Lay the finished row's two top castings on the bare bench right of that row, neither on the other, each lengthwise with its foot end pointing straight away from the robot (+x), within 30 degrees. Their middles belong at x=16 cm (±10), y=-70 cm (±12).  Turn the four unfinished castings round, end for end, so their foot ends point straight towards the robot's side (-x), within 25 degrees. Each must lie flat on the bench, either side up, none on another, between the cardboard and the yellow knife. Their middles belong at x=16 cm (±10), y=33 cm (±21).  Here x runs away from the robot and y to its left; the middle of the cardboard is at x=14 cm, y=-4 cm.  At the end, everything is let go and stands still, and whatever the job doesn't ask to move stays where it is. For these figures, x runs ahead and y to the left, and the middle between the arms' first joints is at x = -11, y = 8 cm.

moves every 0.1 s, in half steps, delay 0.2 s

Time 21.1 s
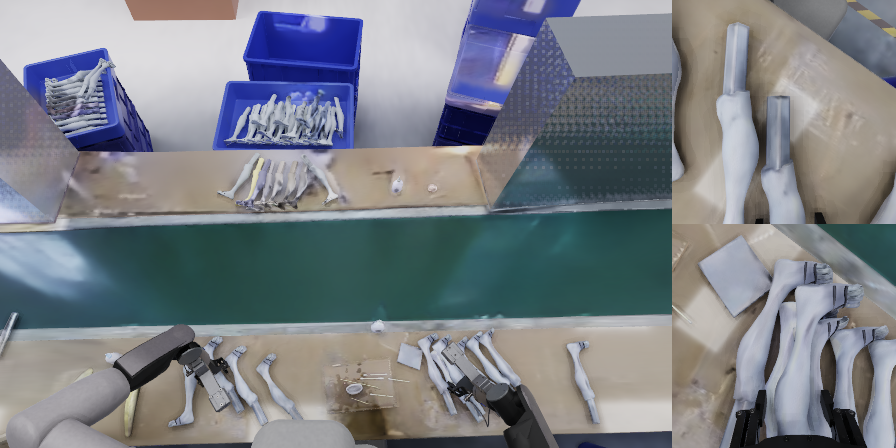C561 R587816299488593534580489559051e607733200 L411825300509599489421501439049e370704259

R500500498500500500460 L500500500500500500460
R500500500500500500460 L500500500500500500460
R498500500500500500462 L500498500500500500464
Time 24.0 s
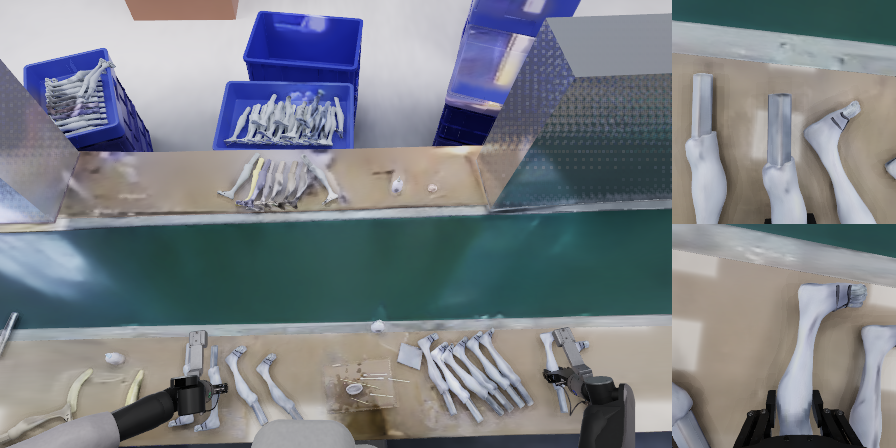C561 R661822304509594534598486514033e613733218 L412822290498599514599500514032e365704245

R502500506 L500506498
R502496506
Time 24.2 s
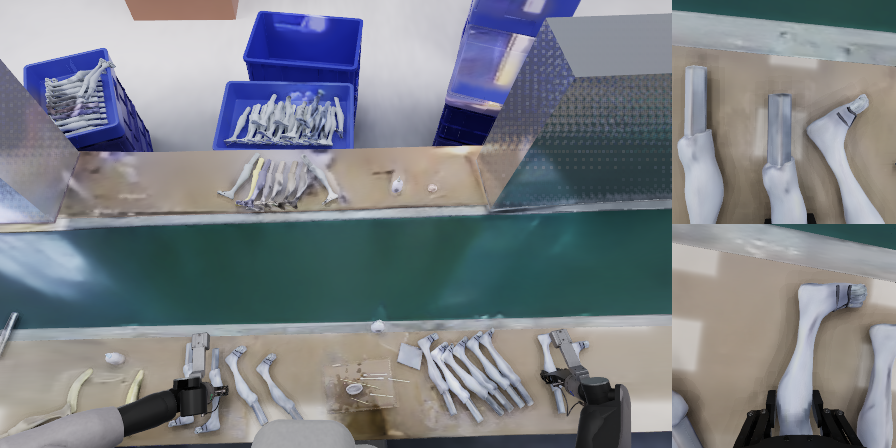C561 R660824305509594534598486514033e613733219 L412824290498599514599500514032e366704247

R502496504
R502496504
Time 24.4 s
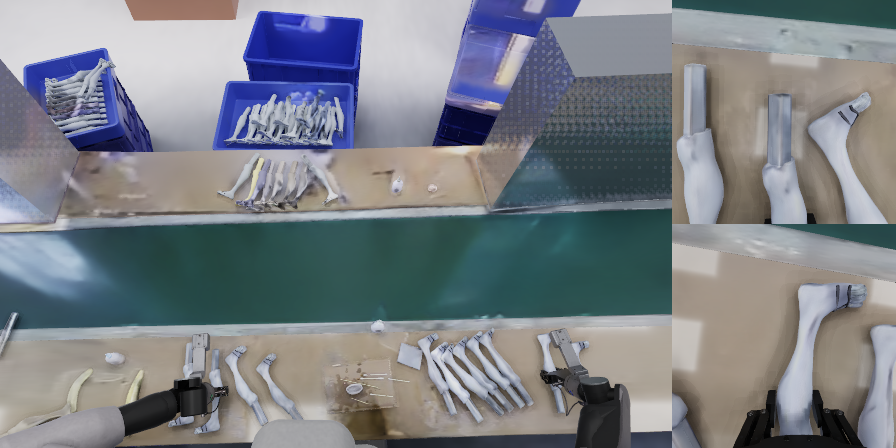C561 R660824305509594534598486514033e613733219 L412825290498599514599500514032e366704248

R502496504
R502498502
R502498502
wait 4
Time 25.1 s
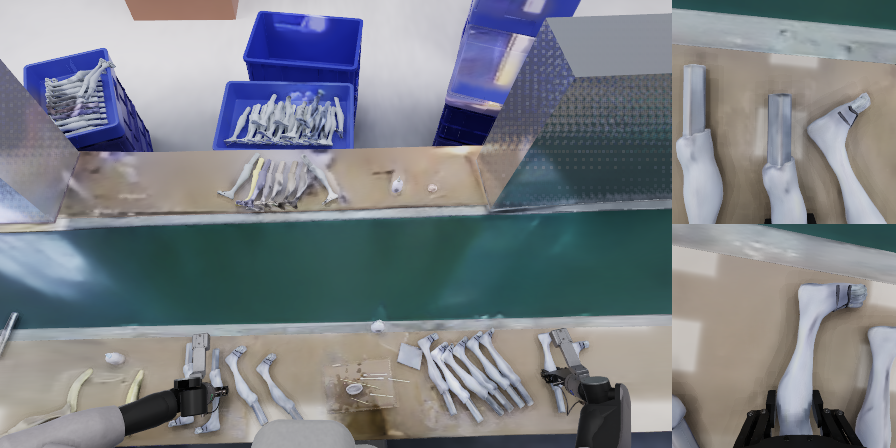C561 R661823305509593535598485514033e613733219 L412825290498599514599500514032e366704248

R500500500500500500520 L500500500500500500520
R498500500500500500520 L500500500500500500520
R498476492500500500517 L500470496500500500516
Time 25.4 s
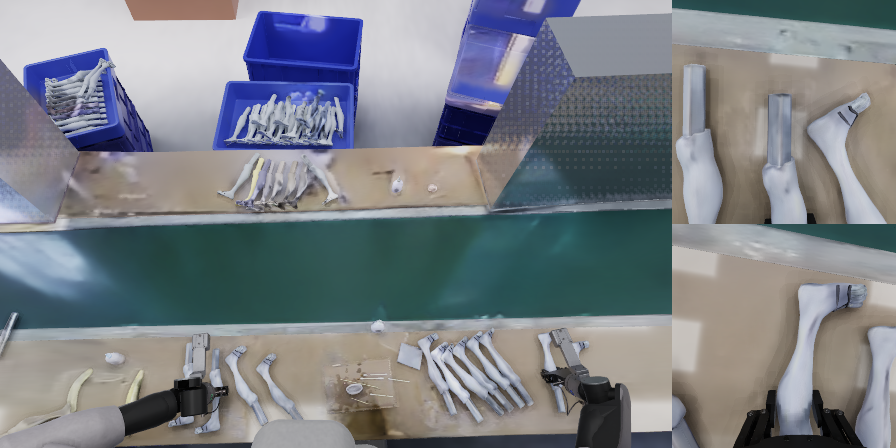C561 R661823305509593535598485514033e613733219 L412825290498599514599500514033e366704248

R495454482 L502440492e480534403
R492440468 L510428495502508498500e484572371
